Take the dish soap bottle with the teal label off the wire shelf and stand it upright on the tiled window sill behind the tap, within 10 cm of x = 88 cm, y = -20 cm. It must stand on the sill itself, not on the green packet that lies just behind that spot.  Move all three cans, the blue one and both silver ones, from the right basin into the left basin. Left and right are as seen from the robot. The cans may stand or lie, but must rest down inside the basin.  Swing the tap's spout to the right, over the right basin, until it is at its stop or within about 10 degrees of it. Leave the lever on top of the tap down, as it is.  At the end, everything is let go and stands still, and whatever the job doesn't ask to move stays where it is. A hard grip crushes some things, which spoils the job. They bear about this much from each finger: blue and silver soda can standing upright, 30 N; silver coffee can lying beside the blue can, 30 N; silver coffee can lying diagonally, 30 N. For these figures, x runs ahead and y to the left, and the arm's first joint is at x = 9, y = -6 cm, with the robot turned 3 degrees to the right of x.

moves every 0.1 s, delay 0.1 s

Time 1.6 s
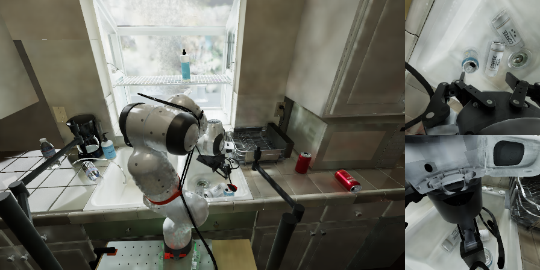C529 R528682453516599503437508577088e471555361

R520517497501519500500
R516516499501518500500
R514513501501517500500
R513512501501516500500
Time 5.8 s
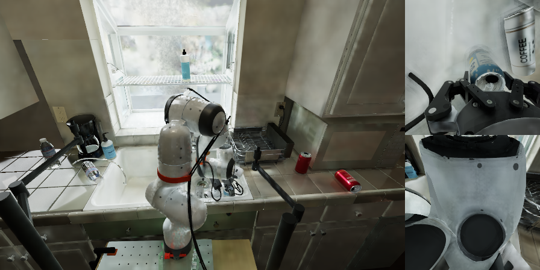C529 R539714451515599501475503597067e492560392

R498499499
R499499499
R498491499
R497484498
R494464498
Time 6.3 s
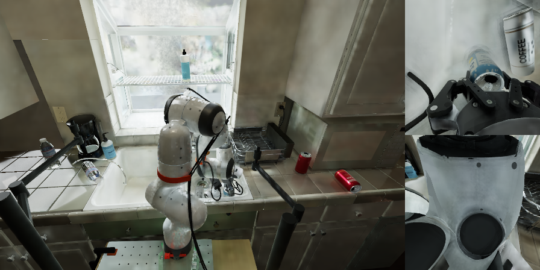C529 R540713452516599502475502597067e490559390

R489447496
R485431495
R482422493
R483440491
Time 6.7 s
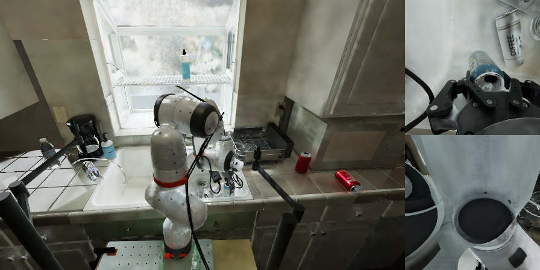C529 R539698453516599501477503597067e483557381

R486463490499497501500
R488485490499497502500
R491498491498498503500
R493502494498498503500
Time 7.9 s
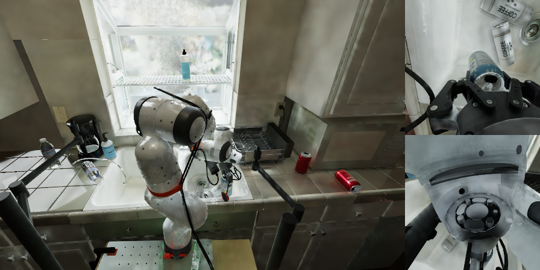C529 R535689450515599501475503597067e475555370

hold
hold
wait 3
R496490502
R492479503
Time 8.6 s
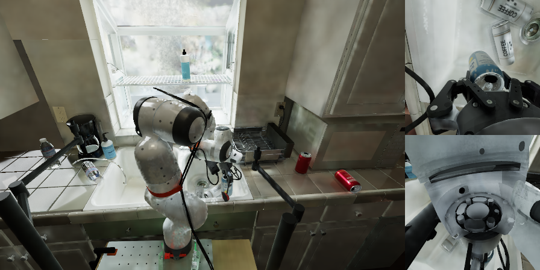C529 R535689450515599500475503597067e474555368

R482460506
R473446507
R462441509502499499500
R456441508
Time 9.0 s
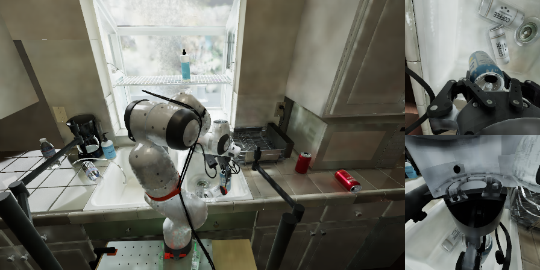C529 R530676452514599499474504596067e469556361

R450449507502499499500
R447457506
R448468506501500500500
R450476506
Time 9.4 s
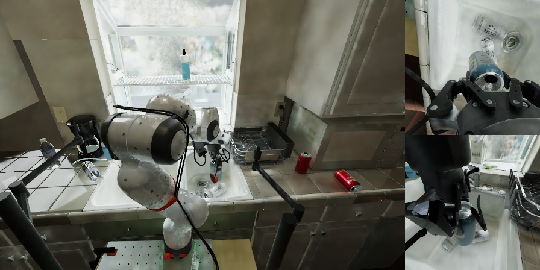C529 R515661454515599501470504595067e462558349

R457483506
R457488506501501500500
R456491506
R454493507501501500500
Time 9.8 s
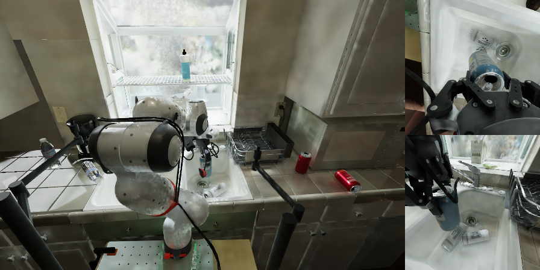C529 R501657456515599501468504595067e460561343

R452495507501500500500
R451497507
R451499507501500500500
R463500506
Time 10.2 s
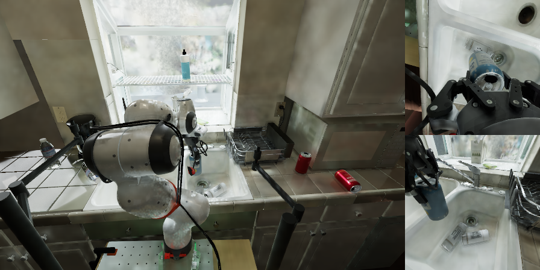C529 R487656457515599502466504594067e459562340

R463500506
R461500506501501500500
R455499507
R462499506
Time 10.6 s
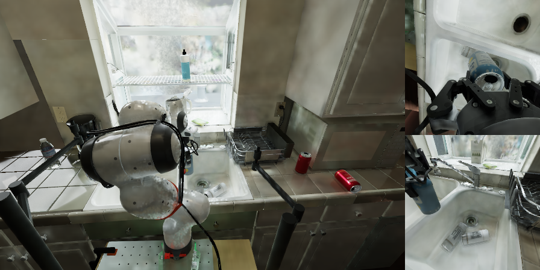C529 R475656458516599502464504593067e459562339

R461500508500501501500
R459500511500501501500
R454501513500500501500
R463502512
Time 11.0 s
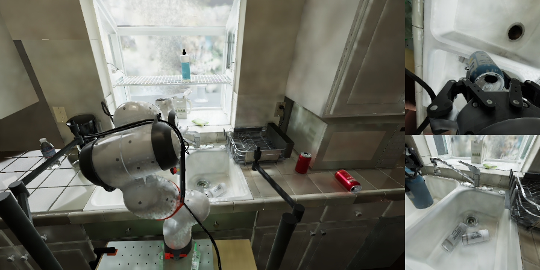C529 R464655459516599503462503592067e459562340

R462503516500500501500
R460503519
R455502524500500502500
R464503521
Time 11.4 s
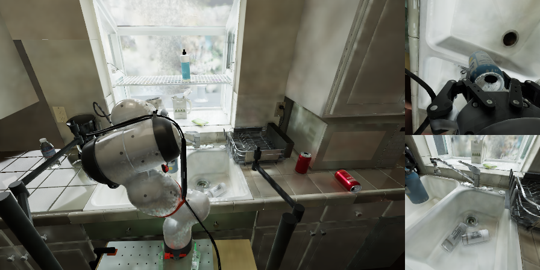C529 R453655462517599504459503591067e460561343

R464503525500500502500
R463504530500499502500
R458504535500498502500
R466504531
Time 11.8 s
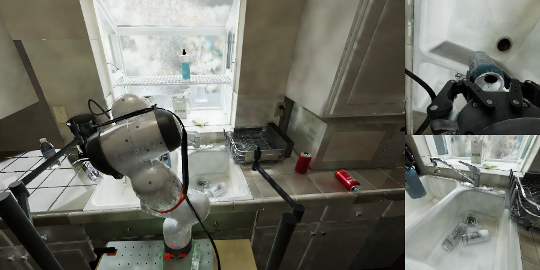C529 R443654466515599503455504589067e460558350

R468508535501499501500
R469512539501499500500
R470513539501499500500
R470523539501499500500
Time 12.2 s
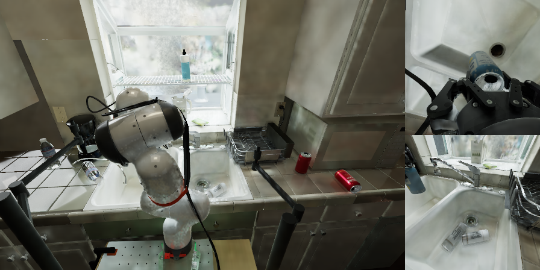C529 R434656473515599503452504588067e461557361

R472532538502499501500
R479531533
R484539526
R489544522
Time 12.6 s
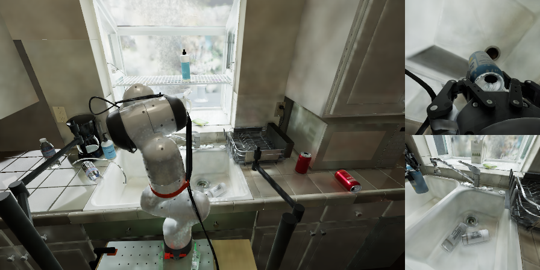C529 R428663479515599503449505586067e462556373

R491547518502501501500
R493552515
R495555511
R496558509502502501500
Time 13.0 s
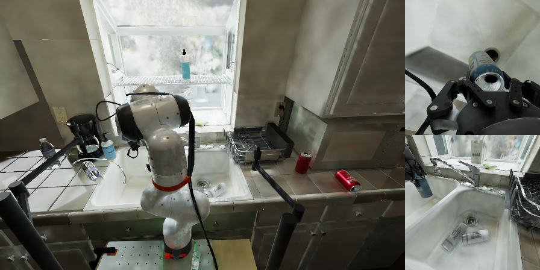C529 R426675482515599503449505586067e464557383

R496547507502502501500
R495547506502502501500
R495548506503502502500
R495553505503502502500
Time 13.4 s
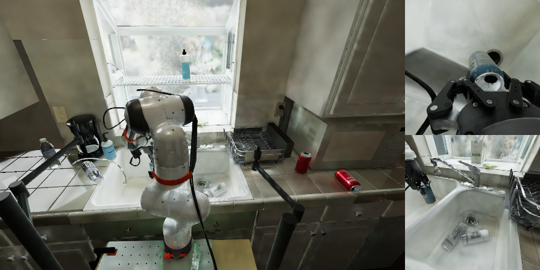C529 R426687483516599503449506586067e467559393

R495546504502502502500
R495548503502502502500
R493550503502502502500
R492555503502502502500
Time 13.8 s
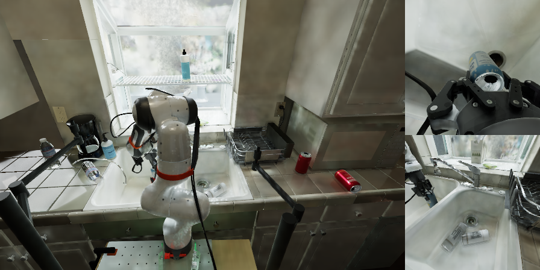C529 R428699483517599503449506586067e469562402

R491547501502502503500
R490549501502501503500
R491547503502501503500
R491545503502501502500
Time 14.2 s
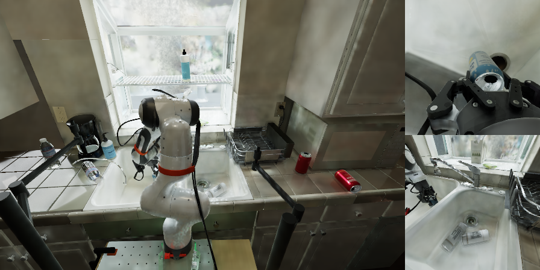C529 R428711483516599504450505586067e470567411

R490542503501501502500
R489538503501501502500
R489533503502501503500
R490529503502501503500
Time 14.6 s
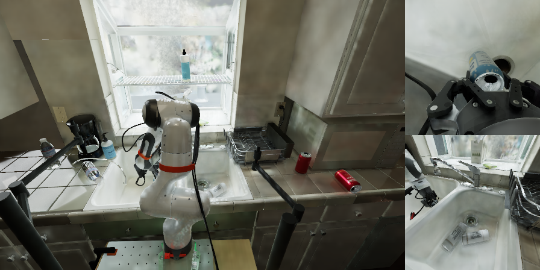C529 R428720483516599503450506586067e470571418

R491525502502501502500
R492522501502501502500
R491521500502501502500
R491521500502501502500
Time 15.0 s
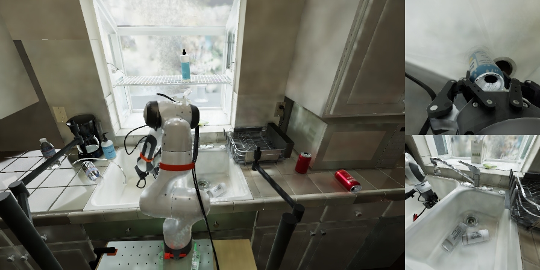C529 R428724484516599503450505586067e470574421

R491521500502501502500
R491519499502501502500
R491516499502501502500
R491513499
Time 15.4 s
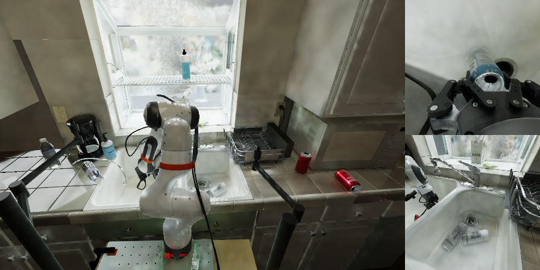C529 R428726484516599503450505586067e469575423

R491512499
R491511499
R493510498
R495508498
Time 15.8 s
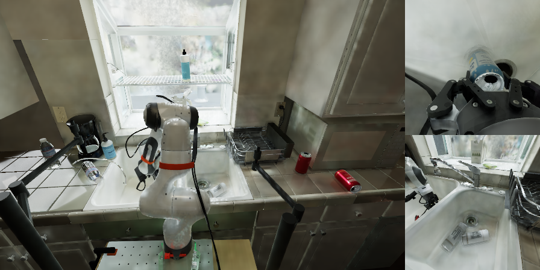C529 R427728484515599505450504587067e469576424

R498504500
hold
R501498501
R501498500
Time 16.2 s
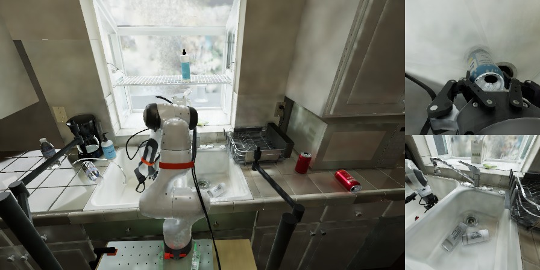C529 R426730484515599505451503587067e468577425

R501498499
R501498499
R501498499
R501498499
R501498499
R501498499
R501498499
R501498499
R501498499
R501498499
hold
R501499498
R501500498
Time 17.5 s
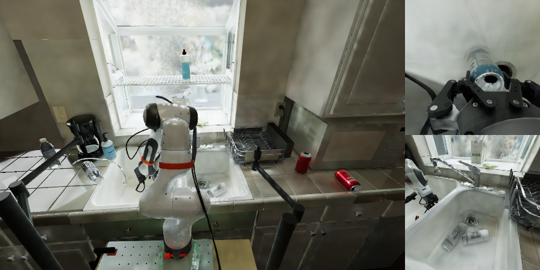C529 R426729484515599505451503587067e468577425

R501500498
R501500498
hold
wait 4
R500500500499500500513
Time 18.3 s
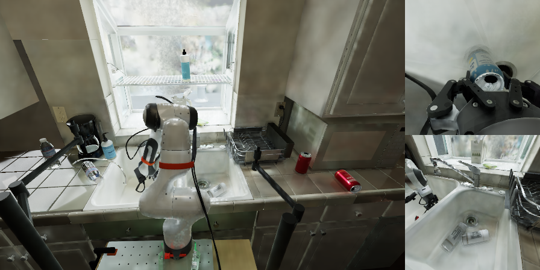C529 R426729484515599505451503587067e468576424

R500500500499500500513
R500500500499500500510
hold
R498488499
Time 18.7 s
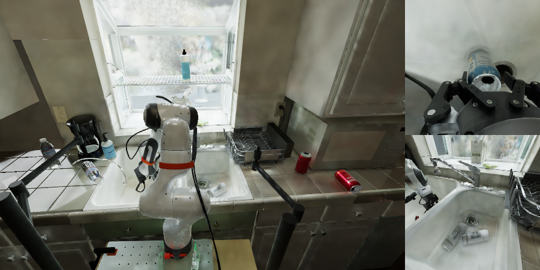C529 R426729484515599505451503587080e468576424

R497476498
R496453498
R497435497
R500422497
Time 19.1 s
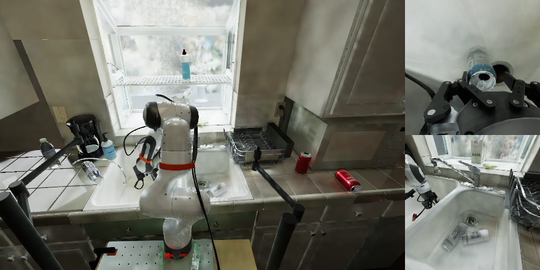C529 R424720484513599503451503587080e469572418

R503416496
R508417493
R511420492
R519432486501498500500
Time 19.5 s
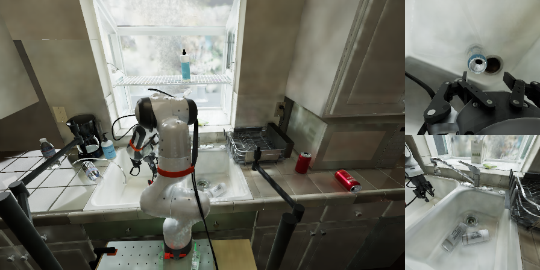C529 R423696484514599503451504587080e467562401

R525441481
R534458475501498501500
R539470471500497501500
R537480473
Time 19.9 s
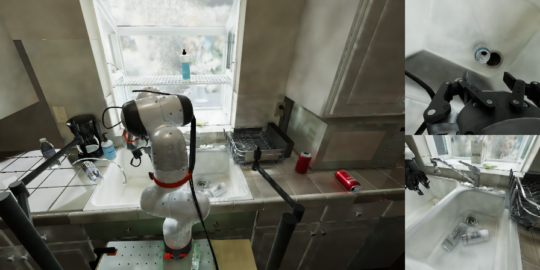C529 R430682478512599503449504586080e465557383

R539486474500498502500
R539490475501498503500
R540493474500497503500
R529493481501497503500
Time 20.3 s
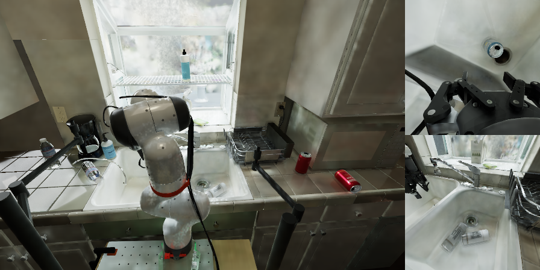C529 R443680470511599501448504585080e464556369

R529493484502497503500
R531493487502497503500
R537494488501497503500
R541495492501498504500
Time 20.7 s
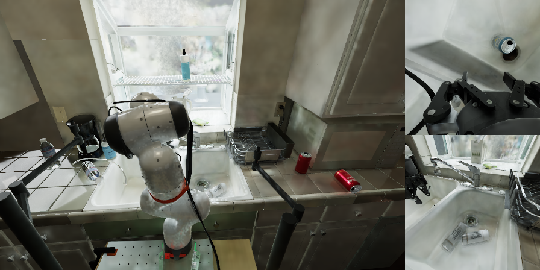C529 R453680464509600501446504584080e464556361

R543495496501498504500
R545495499501498504500
R532495502502498503500
R533495506502498502500
